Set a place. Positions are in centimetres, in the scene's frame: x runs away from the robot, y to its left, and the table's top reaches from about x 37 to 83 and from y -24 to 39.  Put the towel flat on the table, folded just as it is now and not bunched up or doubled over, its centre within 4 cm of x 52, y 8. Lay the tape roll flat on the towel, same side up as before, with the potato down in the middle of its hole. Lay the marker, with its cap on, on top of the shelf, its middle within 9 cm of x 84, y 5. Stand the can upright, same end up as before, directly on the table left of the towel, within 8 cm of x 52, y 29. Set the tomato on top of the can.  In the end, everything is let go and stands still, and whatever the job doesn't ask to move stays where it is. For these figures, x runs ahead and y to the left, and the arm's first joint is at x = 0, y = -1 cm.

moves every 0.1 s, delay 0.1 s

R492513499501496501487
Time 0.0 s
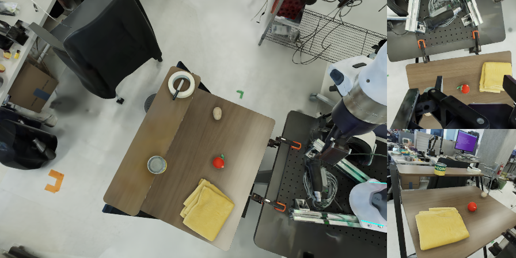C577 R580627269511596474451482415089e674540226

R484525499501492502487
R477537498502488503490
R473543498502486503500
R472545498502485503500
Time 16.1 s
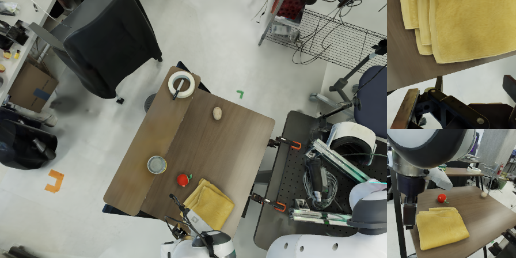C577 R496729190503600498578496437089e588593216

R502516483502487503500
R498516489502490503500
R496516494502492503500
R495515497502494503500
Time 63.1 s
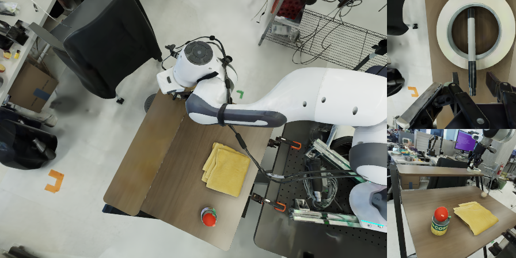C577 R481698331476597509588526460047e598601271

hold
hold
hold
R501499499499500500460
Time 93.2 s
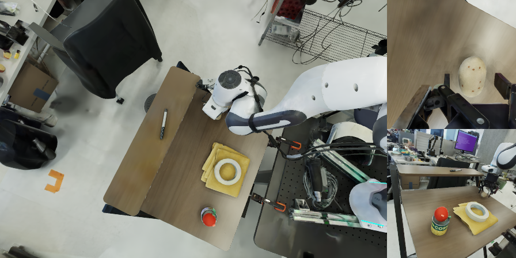C577 R528736322501600500600499503070e608595280

R501498500
R501498500
R502498499
R502498499
R502498499
R502498499
R502498499
R502498499
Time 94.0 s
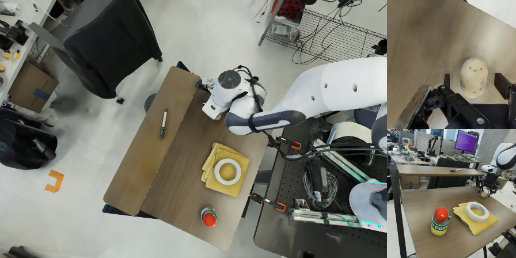C577 R527736322500600500600500503070e608595280

R502498499
R502498499
R502498499
R502498499
R502499499
R502499499
hold
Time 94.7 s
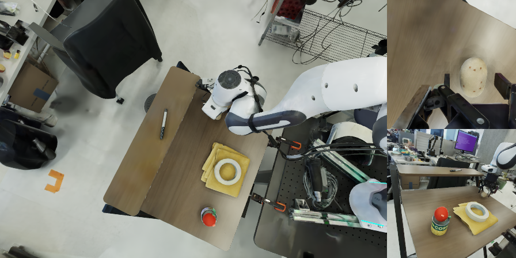C577 R527735322500600500600500503070e608595280

hold
hold
R500500500500500500460
R500501500500500500460
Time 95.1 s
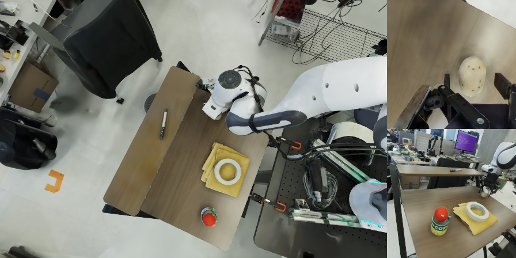C577 R528735322501600500600499503068e608594280

R499501500500500500460
R499500500500500500460
R499500500500500500460
R499500500500500500464
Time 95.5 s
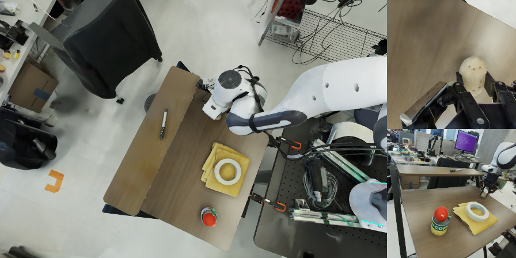C577 R528735322501600500600499503033e608594280

R499500500500500500470
R499500500500500500470
R499500500500500500470
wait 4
R499489499500499500490
R499478498
R502467484500494500490
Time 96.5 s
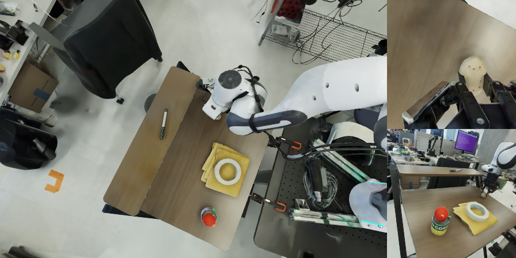C577 R527734322500600500600500503030e609593280

R506461468499491500490
R511465455499489499490
R514471449498488499490
R516477449499487499490
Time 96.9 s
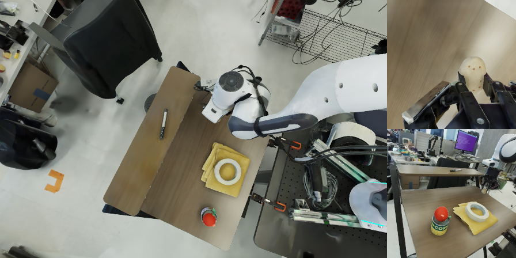C577 R526725315500600501600500509030e610586277

R516482449499487499490
R515486450500487500490
R514487450500487500490
R513488450500487500490
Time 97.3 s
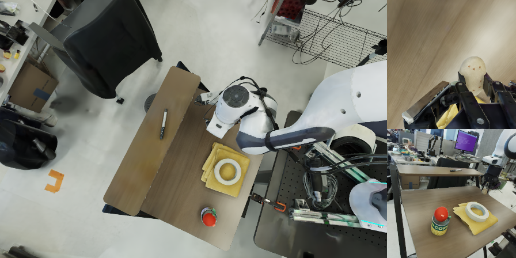C577 R529720300500600500598500520030e612577272

R512489450500487500490
R511489451500488500490
R511491452500488501490
R510492452501488501490
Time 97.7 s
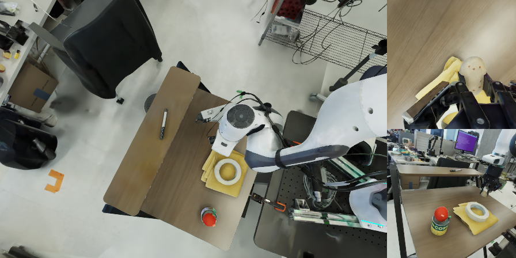C577 R531718285501600499595499530030e613571267

R510493453501488501490
R510494453501489500490
R509495457501490500490
R507496463501492501490
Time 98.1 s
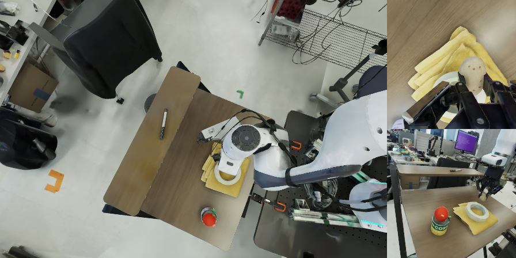C577 R534717270501600500591499542030e613568262

R506496470500493501490
R504497480500496501490
R503499485500496501490
R502500488501497501490
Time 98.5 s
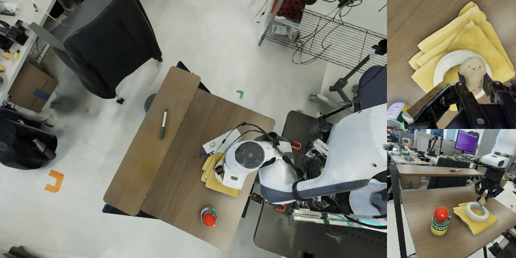C577 R535717261501600499588499548030e613566259

R501501488501497501490
R500502488
R500501489501498501490
R500502491501498501490
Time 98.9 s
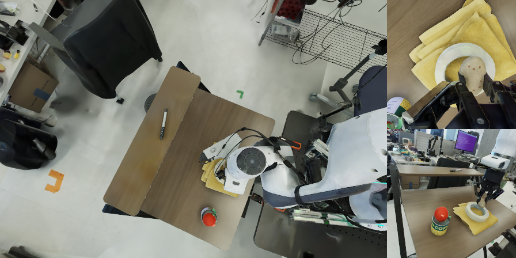C577 R536718257501600500586499550030e613566258

R500502492500498501490
R500502494
R499501497
R498501499
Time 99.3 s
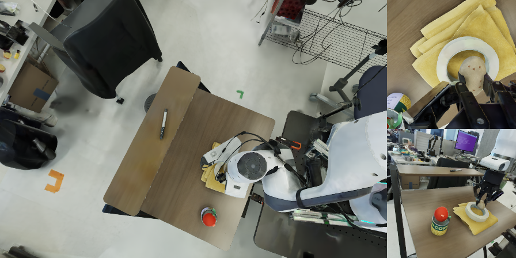C577 R537719255501600499586499552030e612566257

R498500500
R498500500
hold
hold
hold
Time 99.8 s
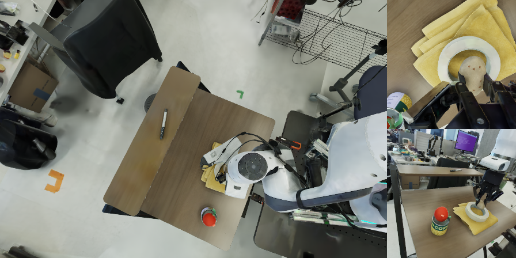C577 R536719254500600499586500552030e612566257

hold
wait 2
R499507500
R499513500
R499516500
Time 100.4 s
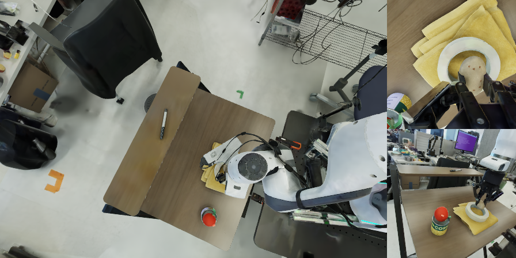C577 R536719255500600500585500552030e612566257

R498518499
R497518499
R495517499
R493517500
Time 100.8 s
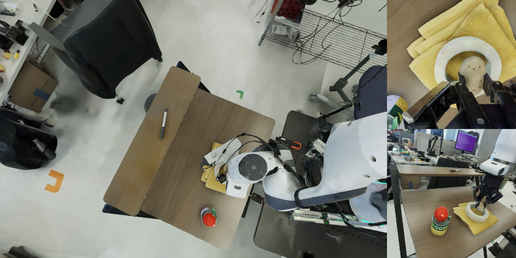C577 R537722254500600500585500552030e610567257

R492516501
R492516501
R492515501
R492512500
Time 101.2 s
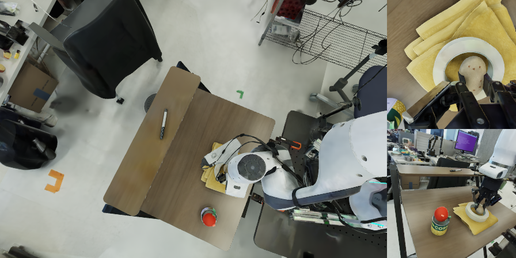C577 R537725255500600500585500552030e608569257

R492509500
R493507500
R493506501
R495506501
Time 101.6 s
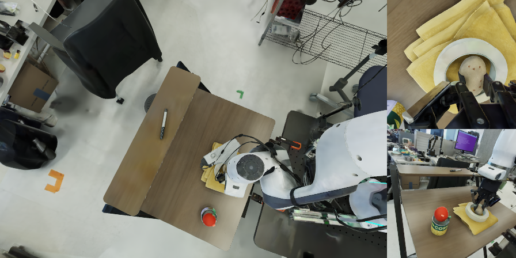C577 R537727254500600500585500552030e607571258

R496505500
R498503500
hold
hold
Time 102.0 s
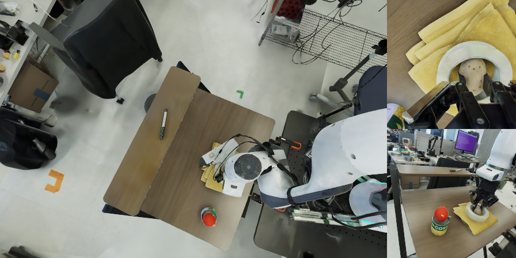C577 R535728255500600500585500552030e606572258

hold
hold
hold
hold
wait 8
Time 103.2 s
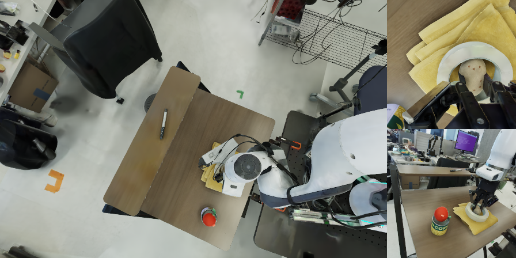C577 R535728255500600500585500552030e606572258

hold
hold
R501499500500499500516
R501499500500499500516
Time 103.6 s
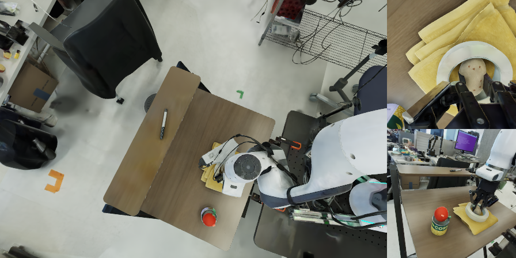C577 R535728255500600500585500552030e606572258

R501499500500499500516
R500498500500500500508
R500498500
R499498500
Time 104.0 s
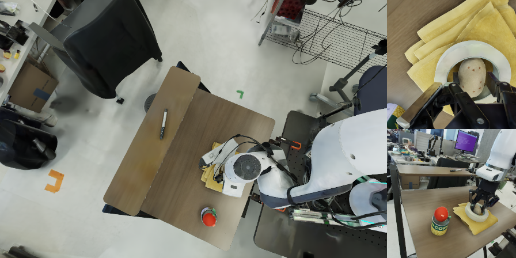C577 R536728255501600500585500552046e606572258

R500489500
R500480500
R502463500
R505450500
R513442498
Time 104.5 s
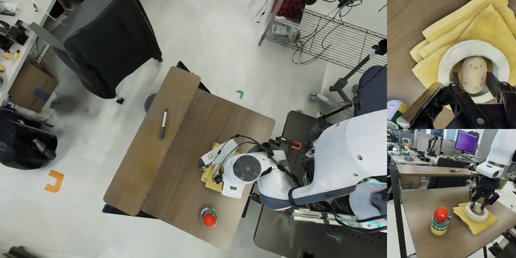C577 R534724254500600500585500552046e609569257

R520439497
R520455498
R518472499
R514488500
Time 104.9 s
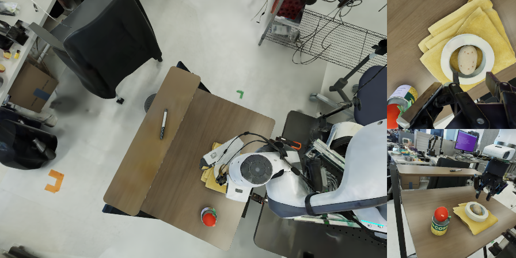C577 R536709253500600501586500552046e617560255

R510497500
R507500500
R504499500
R502498500
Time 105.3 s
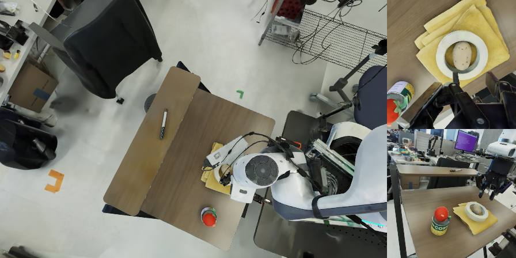C577 R539707253501600501585499552046e619558253

R500497500
R500498500
hold
hold
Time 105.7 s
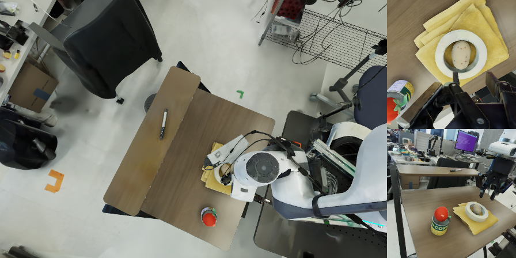C577 R539707253501600500585499552046e620557253

hold
hold
hold
hold
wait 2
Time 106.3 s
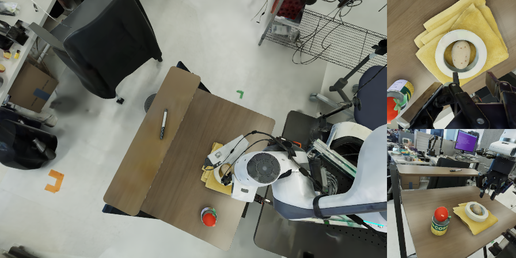C577 R539706253500600500585500552046e620557253

hold
hold
hold
hold
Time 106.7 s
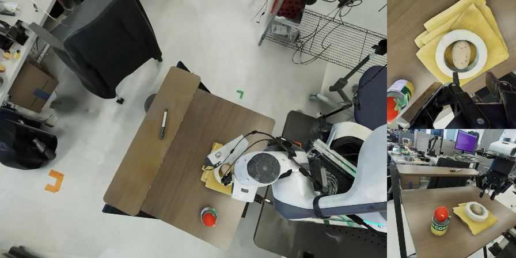C577 R539706253500600500585500552046e620557253

hold
hold
hold
hold
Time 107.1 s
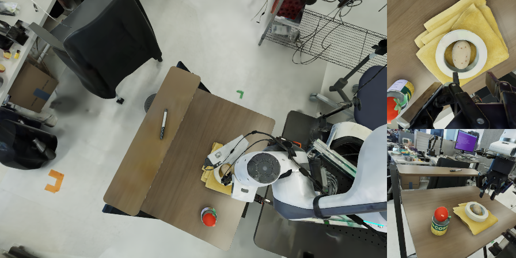C577 R539706253500600500585500552046e620557253

done
